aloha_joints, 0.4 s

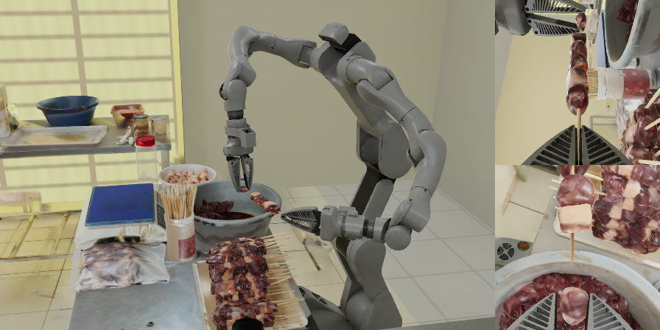R joints 58 -1 -112 -84 72 -52 37, 433 149 227, -3 20 -98, 99 17 0, 30. L joints 82 50 -27 -67 90 -65 63, 384 404 225, 77 -64 -1, -1 1 -100, 2. Camera 968 1692 905, -32 -88 -34, -94 34 0
[1.432, 0.866, -0.479, -1.171, 1.569, -1.137, 1.107, 0.02, 1.005, -0.016, -1.962, -1.466, 1.260, -0.907, 0.648, 0.25]

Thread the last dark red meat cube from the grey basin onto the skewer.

[1.432, 0.866, -0.479, -1.171, 1.569, -1.137, 1.107, 0.00, 1.010, 0.007, -1.961, -1.444, 1.249, -0.899, 0.673, 0.23]
